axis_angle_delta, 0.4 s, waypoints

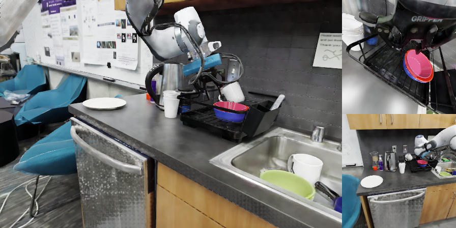R 771 -257 137, 25 -35 -90, 3 -93 37, 48. Camera -148 -403 323, 90 32 -28, 35 -94 4

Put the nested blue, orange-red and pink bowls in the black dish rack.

position: -3.7 2.6 4.7; rotation: 0.33 0.91 -0.25 2.2; gripper: 4.8
